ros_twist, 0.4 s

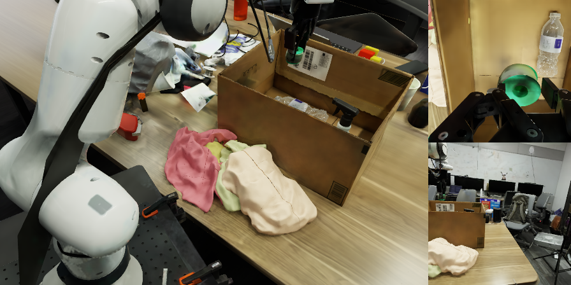R 663 240 335, -2 -1 -100, 93 37 -2, 50. Camera 41 -386 845, 35 61 -71, 87 -50 0

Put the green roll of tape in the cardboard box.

twist: {linear: {x: 0.019, y: -0.025, z: -0.111}, angular: {x: 0.00, y: 0.01, z: 0.00}}
gripper: {position: 0.010}
